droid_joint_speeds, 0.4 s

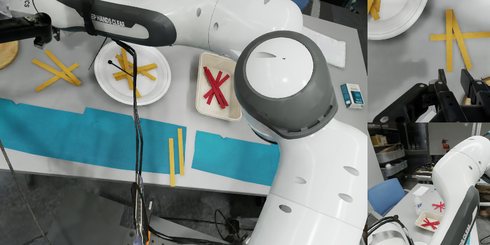R joints -1 69 59 -84 -63 117 10, 532 469 133, 0 1 -100, -87 49 0, 27. Camera 53 246 865, 45 -17 -88, 27 -91 31

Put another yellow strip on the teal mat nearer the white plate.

[0.01, -0.01, -0.02, 0.00, 0.02, 0.01, -0.01, 0.70]
